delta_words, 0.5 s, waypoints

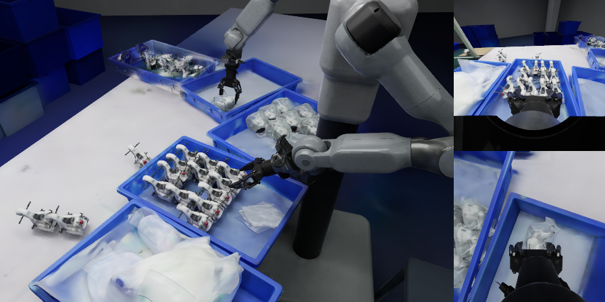R 18 875 1512, -7 99 -12, -88 0 47, 78. L 37 773 838, -72 61 32, 42 1 91, 89. Camera 923, 1 62 79, 100 -1 0

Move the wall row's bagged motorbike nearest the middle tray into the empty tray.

R right 11 up 96 near 15 tipaway 0 close 1
